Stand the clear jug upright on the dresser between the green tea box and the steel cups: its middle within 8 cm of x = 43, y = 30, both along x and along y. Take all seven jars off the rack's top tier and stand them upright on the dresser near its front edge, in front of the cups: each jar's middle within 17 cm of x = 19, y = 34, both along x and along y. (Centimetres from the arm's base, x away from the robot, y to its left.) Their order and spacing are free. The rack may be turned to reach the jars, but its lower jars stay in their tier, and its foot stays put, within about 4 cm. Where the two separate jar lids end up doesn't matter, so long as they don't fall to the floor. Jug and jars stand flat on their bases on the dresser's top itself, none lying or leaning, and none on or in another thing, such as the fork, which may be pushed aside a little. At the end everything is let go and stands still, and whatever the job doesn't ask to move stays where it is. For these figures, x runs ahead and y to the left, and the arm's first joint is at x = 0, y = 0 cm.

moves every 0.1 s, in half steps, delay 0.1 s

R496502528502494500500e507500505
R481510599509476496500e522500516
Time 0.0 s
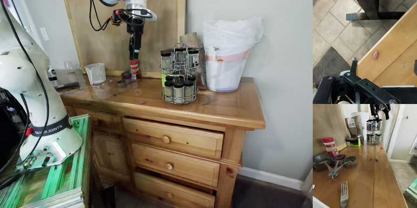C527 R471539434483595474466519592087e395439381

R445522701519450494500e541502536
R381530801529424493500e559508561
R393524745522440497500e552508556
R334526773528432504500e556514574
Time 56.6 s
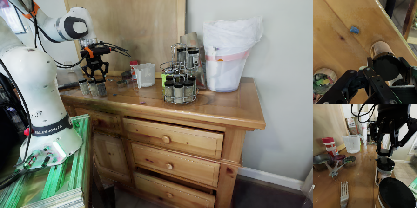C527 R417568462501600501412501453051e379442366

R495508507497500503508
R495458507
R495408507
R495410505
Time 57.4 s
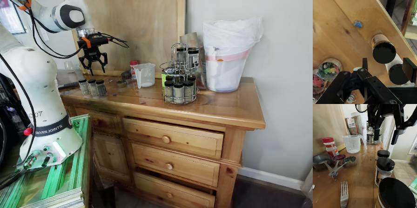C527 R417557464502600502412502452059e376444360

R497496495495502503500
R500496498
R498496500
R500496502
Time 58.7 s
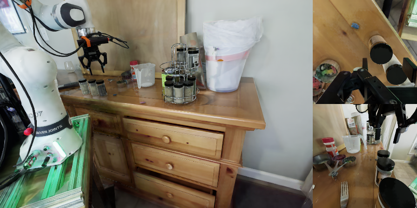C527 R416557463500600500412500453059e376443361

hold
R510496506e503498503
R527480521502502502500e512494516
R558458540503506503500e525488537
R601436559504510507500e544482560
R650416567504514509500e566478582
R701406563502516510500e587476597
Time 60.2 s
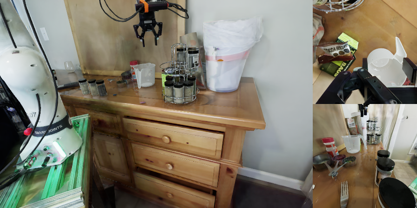C527 R498527462498600505402499483059e407440383

R694460395491516498500e597522529
R667466397493514497500e587522521
R617476427494508499500e565518516
R563484469e541512511
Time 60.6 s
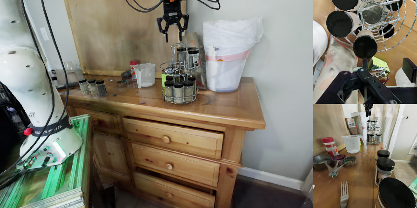C527 R524522443501600500400501495059e418442386

R523488503
R502490520500492500500
R496490517500492500500
R494490512500494500500
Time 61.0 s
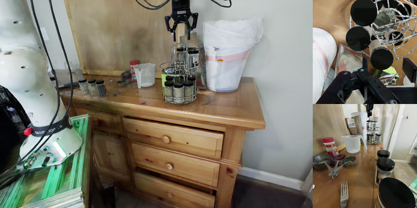C527 R528522443500600499400500495059e421444387

R497492507
R500496502
hold
hold
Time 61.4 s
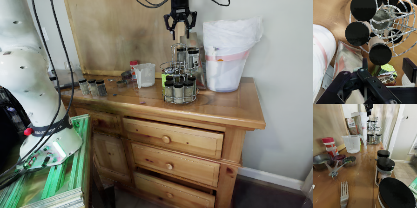C527 R527521443500600499400500493059e421444387

hold
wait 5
R502520500
R504534499
R506546499
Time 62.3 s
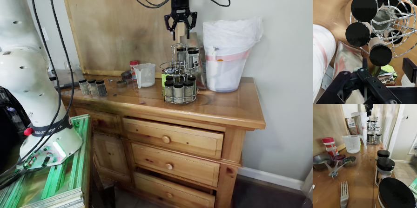C527 R527521443500600499400500493059e422444387

R506548501
R506544499
R506534499
R503526497
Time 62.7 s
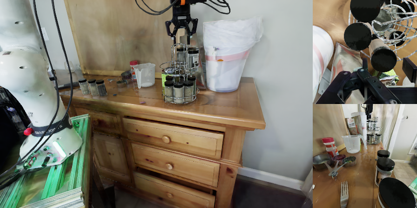C527 R528528444498600499400498493059e424445388

R502524498
R502524498
R502524498
R502524498
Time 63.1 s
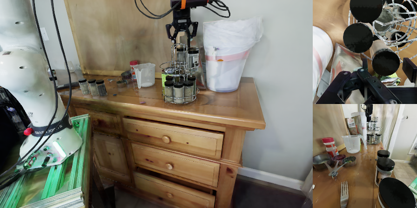C527 R528531444498600499400498493059e424445388

R502518498
R502512498
R502508498
R502506498
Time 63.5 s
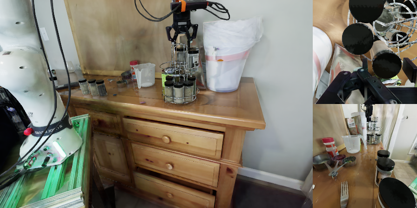C527 R528532444499600499400499493059e425445388

R499506496
R497502495
R497498495
R495494495
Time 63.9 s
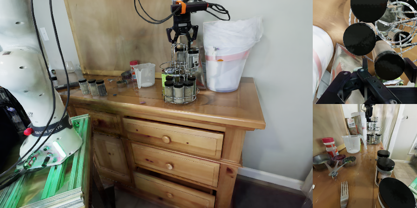C527 R529534444500600500400500493059e424445388

R497494495
R497496497
hold
hold
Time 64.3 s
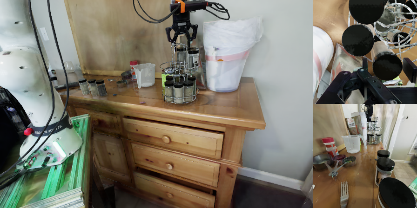C527 R528533443500600500400500493059e424444387

hold
hold
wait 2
R502500502500500500460
R502500502500500500460
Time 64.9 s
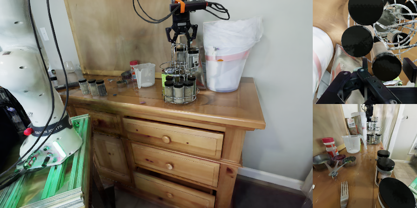C527 R528533443500600500400500493056e423444387

R500500502500500500460
R500500502500500500460
R500500502500500502460
R500500502500500500460
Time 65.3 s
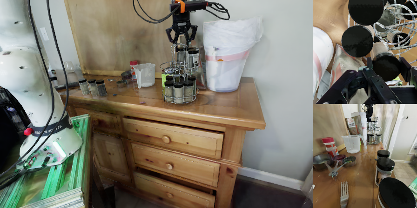C527 R528533443500600500400500493046e423444387

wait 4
R500450502
R500400502
R479360509
R458336514
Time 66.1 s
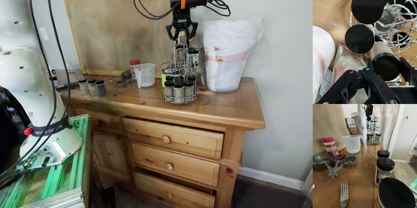C527 R529525443501600500400501493046e422444387

R458376512
R467426507
R480472502
R488498501499504506490
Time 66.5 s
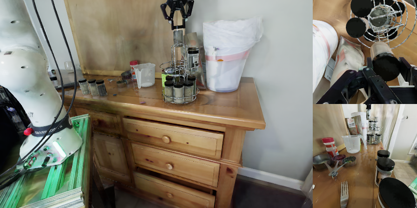C527 R524509445503600500400503491046e418443386

R492504502499504506490
R495500503
R497496505
R499494506
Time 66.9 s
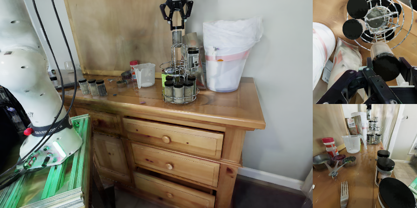C527 R523510444500600499400500492046e418443386

R499494506
R501496504
hold
hold
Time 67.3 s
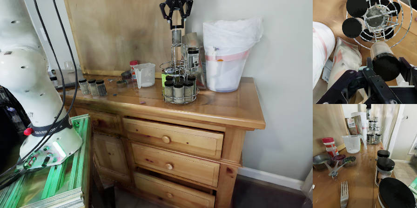C527 R523509445500600499400500493046e419443386

hold
hold
hold
hold
